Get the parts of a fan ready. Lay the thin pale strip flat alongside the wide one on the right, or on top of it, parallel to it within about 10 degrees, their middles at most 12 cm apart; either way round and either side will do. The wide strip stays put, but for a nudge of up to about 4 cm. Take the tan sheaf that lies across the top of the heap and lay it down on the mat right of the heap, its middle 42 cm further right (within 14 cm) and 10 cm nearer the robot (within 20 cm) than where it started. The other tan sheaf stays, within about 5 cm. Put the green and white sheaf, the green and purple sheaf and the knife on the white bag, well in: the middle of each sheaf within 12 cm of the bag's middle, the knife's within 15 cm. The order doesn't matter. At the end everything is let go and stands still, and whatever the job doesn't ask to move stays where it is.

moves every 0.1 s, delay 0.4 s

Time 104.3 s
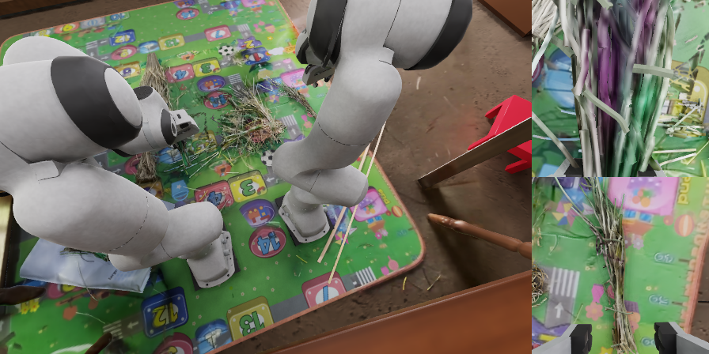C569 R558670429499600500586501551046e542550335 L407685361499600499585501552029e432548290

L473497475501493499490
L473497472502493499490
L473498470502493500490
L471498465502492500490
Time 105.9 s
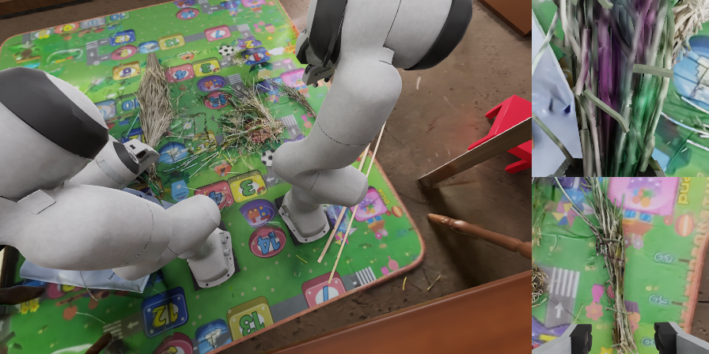C569 R558670429499600500586501551046e542550335 L378686326501600498562501578029e429545276

L484500465501496502490
L483500463501496502490
L483500461501495501490
L481500456501494501490
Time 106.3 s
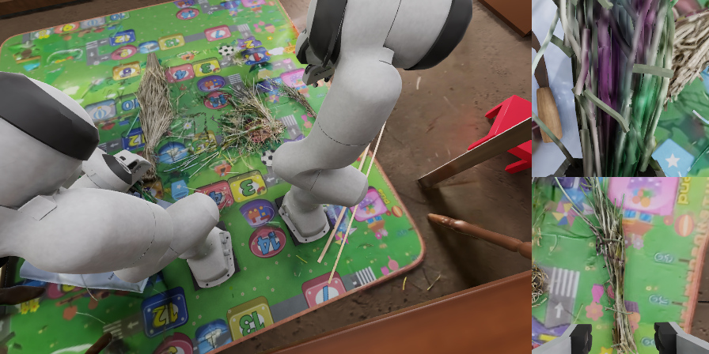C569 R558670429499600500586501551046e542550335 L374686315501600499556500583029e428545273

L484500464501496501490
L483500462501496502490
L483501461501495502490
L481502455501494502490
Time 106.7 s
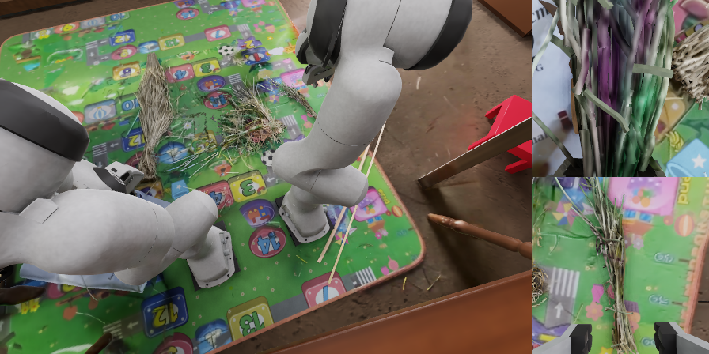C569 R558670429499600500586501551046e542550335 L370687304501600499551501586029e428545270

L484502463501496502490
L484509463501496501490
L484517464500496501490
L484520466500496501490
